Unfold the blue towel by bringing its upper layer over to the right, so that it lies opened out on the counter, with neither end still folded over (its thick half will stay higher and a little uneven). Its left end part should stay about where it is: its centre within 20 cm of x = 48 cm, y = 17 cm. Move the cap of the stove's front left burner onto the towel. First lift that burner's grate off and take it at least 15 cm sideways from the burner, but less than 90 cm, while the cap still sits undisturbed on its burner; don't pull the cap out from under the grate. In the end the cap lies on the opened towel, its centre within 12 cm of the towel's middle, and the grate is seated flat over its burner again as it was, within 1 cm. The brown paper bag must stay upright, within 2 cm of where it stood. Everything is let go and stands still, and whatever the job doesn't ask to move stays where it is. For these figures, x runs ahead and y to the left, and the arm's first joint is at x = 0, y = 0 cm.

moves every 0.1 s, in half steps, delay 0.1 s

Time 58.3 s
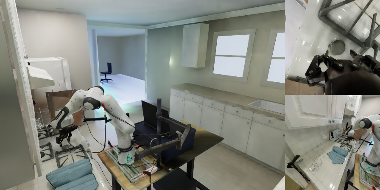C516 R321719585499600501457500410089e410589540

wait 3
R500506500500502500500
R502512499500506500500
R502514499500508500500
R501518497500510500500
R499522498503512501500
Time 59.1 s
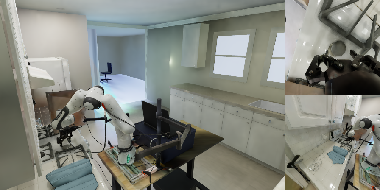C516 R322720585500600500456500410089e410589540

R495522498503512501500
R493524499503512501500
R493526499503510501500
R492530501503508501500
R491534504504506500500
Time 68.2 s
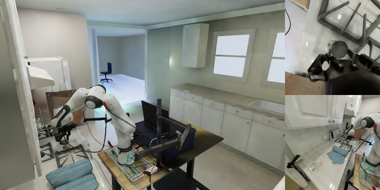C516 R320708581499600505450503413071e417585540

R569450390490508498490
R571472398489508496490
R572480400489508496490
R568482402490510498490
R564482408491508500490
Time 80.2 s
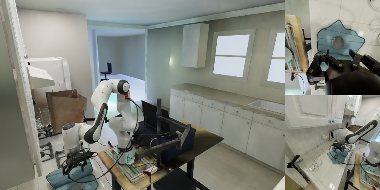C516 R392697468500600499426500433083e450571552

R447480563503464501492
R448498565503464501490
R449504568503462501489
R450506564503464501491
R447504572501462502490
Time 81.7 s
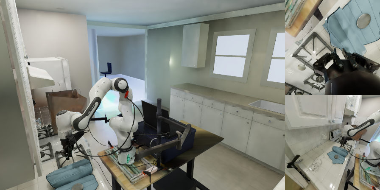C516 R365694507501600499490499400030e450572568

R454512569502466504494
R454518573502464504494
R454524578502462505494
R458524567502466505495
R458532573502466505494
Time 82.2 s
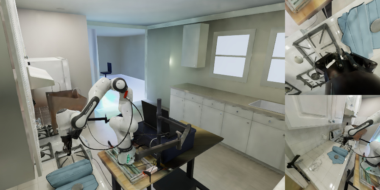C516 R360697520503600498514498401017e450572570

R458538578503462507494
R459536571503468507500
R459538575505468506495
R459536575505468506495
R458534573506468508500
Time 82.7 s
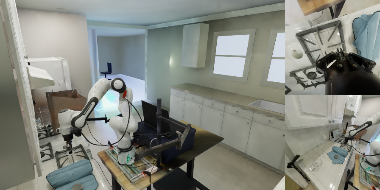C516 R357702532503600497534496406006e448572571

R461526555506478508500
R465524549505480506494
R466522541507482506494
R466520541505484506495
R466518537505486506500
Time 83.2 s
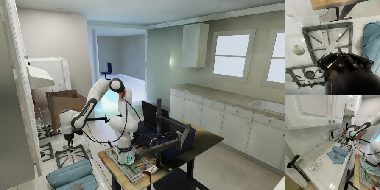C516 R355706540503600498547497412000e447572570

R467516530505490506500
R468514527504492505500
R469514525502492505500
R469514523502492505500
R469512523503492507500
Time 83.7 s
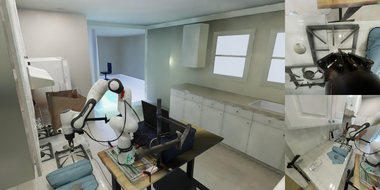C516 R354708544503600498553497415000e445572568

R469510518505496506500
R471506513505498506500
R473504508504500505500
R473504508502500505500
R473504508502500505500
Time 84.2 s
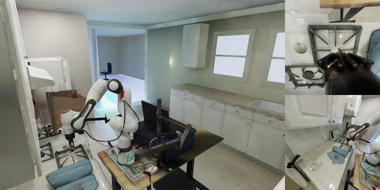C516 R354708546503600498555497416000e445572567

R471502509504500505500
R475502509504500505500
R479500507
R486498504
R492498501
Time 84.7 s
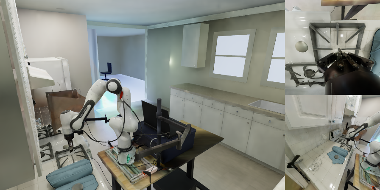C516 R351709547500600500555500416000e443572565

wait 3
R504498500
R504498498
R504498498
R504498498
R504498498
R504498498
R504498498
R504498498
R504500498
R504500498
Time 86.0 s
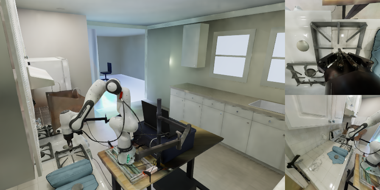C516 R350709547500600500555500416000e443572564

R504500500
R504502500
R504502500
R505502502
R504502500
R503500501
hold
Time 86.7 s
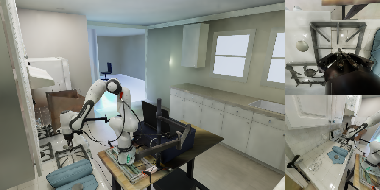C516 R351709546500600500555500416000e443572564

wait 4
R503512501
R505526502500502500500
R503536503
R497544503
R492536506503502503500
R487536506508502503500
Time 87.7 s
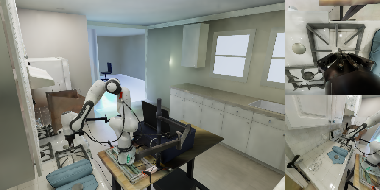C516 R353712546502600496554496416000e442572562

R485534505509500505500
R485534505507500506500
R485528506507500506500
R486526508506500504500
R485526506506500504500
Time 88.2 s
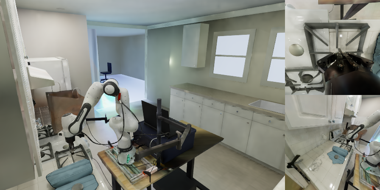C516 R353717546502600497554497416000e439573555

R485526505506502504500
R485528505507502506500
R483522505509500505500
R485518506509500505500
R485512506506500504500
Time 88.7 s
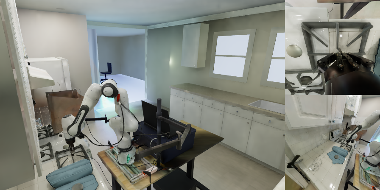C516 R353719546502600497554497416000e437574551

R485508505504502505500
R483508505504502505500
R483506505504502505500
R485506506506500504500
R490506507
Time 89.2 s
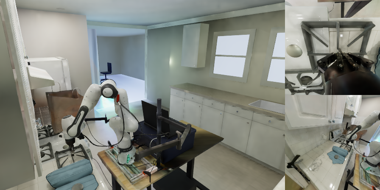C516 R352720546501600499554498416000e436574548

R491502504
R495500502
R496498500
hold
hold
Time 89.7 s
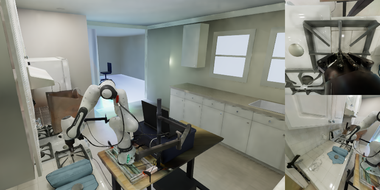C516 R351721547500600501554501416000e435575546

R503498497
R504498498
R504498498
R504498498
R504498498
R504498498
R504498498
R504498498
R504498498
R504498498
R504498498
hold
R504500500
R504502500499500498527
R505502502500500500527
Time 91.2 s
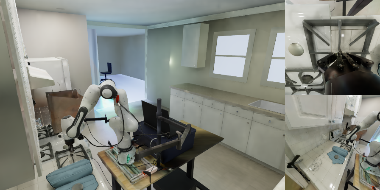C516 R351720547500600500554500416001e436575547

R503502503500500500524
R501500502500500500515
R502500499500500500509
R502500499500500500509
R502500499500500500509
R502500499500500500509
R502500499500500500509
R502500499500500500509
R502500499500500500509
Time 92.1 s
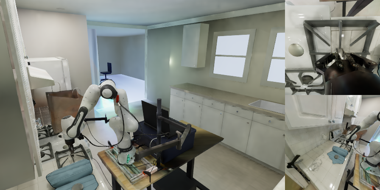C516 R351720547500600500554500416018e436574547

R499500498500500500509
R499500498500502500509
R499500498500502500509
R499500498500502500509
R499476498500502500509
R499450498500502500509
R492428506498502501509
R477408508493502503509
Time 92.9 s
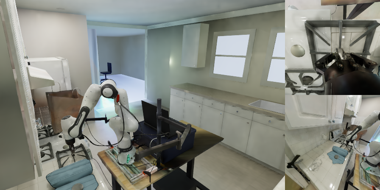C516 R354719549502600505555503416018e438574552

R452414526487502506509
R434426549487502506509
R427442557492500506509
R420456571498498505509
R414464571500496504509
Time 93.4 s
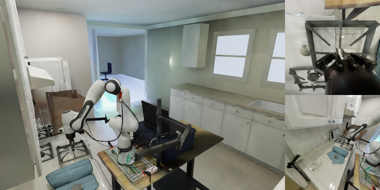C516 R350711556502600498553498415018e441573562

R415470564503496503509
R408472574508494503509
R402474581511494504509
R408476574511494504509
R405476577510494502509
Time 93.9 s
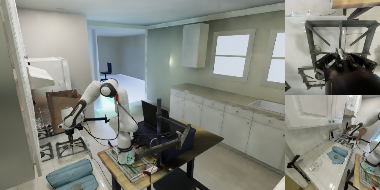C516 R342709569501600497552497415018e435574553

R403478578508494503509
R407478567505494502509
R410484564503494503509
R414488553503494503509
R419490545502494504509
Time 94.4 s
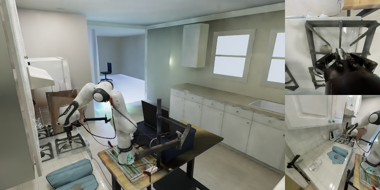C516 R334709581502600499552498415018e426579545

R425490538502494504509
R435488522502494504509
R439490516500494504509
R441492511500494504509
R443494510498494505509
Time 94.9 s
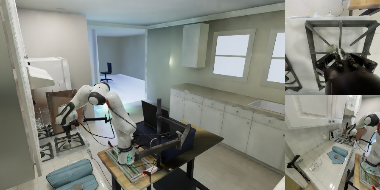C516 R330710587503600501552499415018e420582543

R444494512498494505509
R445494514498494505509
R445494514498494505509
R446492511498494505509
R450490507498494505509
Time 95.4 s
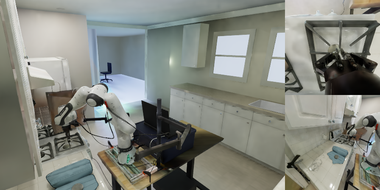C516 R328712589502600501553499415018e416584542

R453488503498494505509
R456486500498494505509
R457484497498494505509
R457484497498494505509
R457484497498494505509
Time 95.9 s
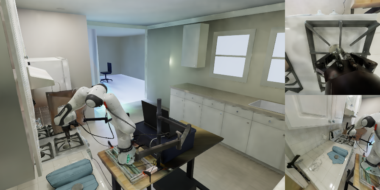C516 R327713590502600501553499415018e415586542

R462486499498496505509
R472490501499498503509
R484494503499498503509
R495498502500500500509
R502502499500500500509
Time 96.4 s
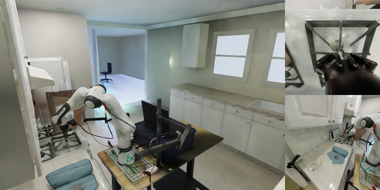C516 R321711590500600500555500416018e413587541

R504502498500500500509
R503500497500500500509
R504500498500500500509
R504498498500502500509
R504498498500502500509
R504510498500500500509
R505520498500500500509
R505530498500500500509
R506538499500500500509
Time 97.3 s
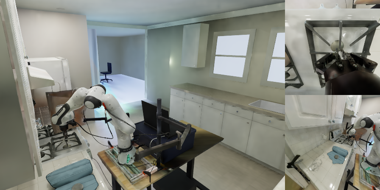C516 R322712589501600500555499416018e412587541

R505540502501500502509
R502538505502500504509
R501530506503500503509
R501524506503500503509
R498522505502498504509
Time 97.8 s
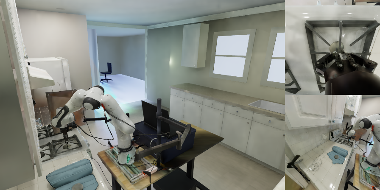C516 R322718588502600499554498416018e410590540

R498518505502498504509
R499520507502498504509
R499522507502500504509
R499520507502500504509
R501516506503500503509
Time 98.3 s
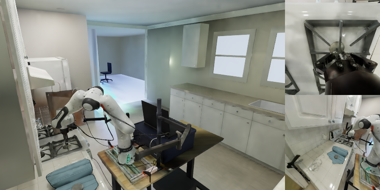C516 R322720588501600499555498416018e409590540

R501514508503500503509
R503512507503500501509
R503512507503500501509
R502512505501500502509
R504512505501500502509
R506510504501500502509
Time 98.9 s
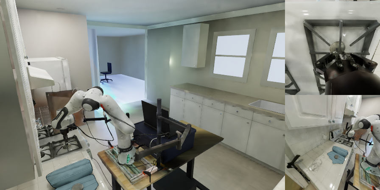C516 R321721589500600500555499416018e408591540

R508506503500500500509
R507504501500500500509
R507504501500500500509
R507504501500500500496
R507504501
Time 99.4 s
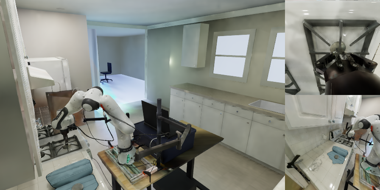C516 R321721589500600500555500416018e408591540

R507504501
R508504499
R506504495
R504502494
R501500493
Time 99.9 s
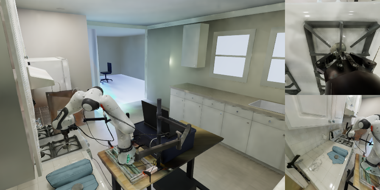C516 R322722590500600500555500416013e408591540

R499500494
R499500494
R499500494
hold
hold
hold
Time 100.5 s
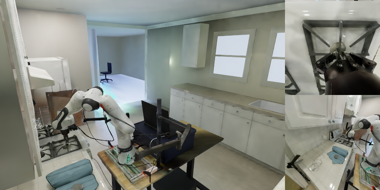C516 R322722589500600500555500416013e409590541

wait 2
R502482499
R502466499
R502430499501500497496
R507400501
R514376492501502497535
R518364481501502497538
R526360471499502498540
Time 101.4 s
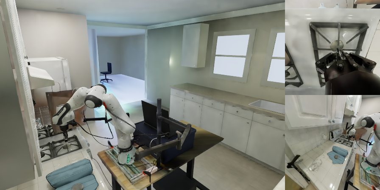C516 R322706588499600500556501417021e417584543

R533364466499504498540
R530406474499504498540
R525446482499504498540
R520480496499504498540
R515498504503504497531
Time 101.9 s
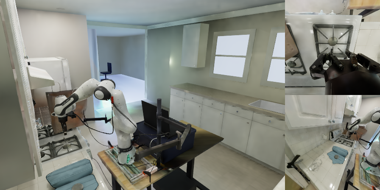C516 R324689583498600498556499417067e430576550

R512502508505504496522
R506500508506502495513
R503498507505502498500
R501496506
R499496507
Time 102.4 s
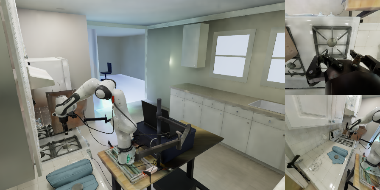C516 R326689584500600499555500417089e431576551

R500498504
hold
hold
hold
hold
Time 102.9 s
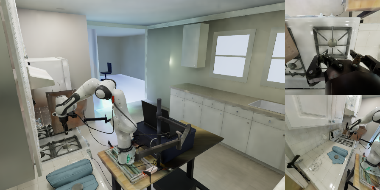C516 R326689584500600500555500416089e431576551

hold
hold
hold
hold
hold
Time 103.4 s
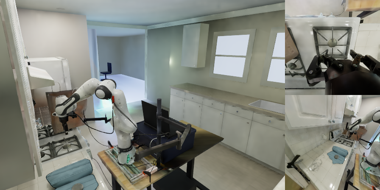C516 R326689584500600500555500416089e431576551

hold
hold
hold
hold
hold
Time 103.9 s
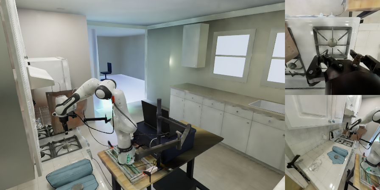C516 R326689584500600500555500416089e431576551

done
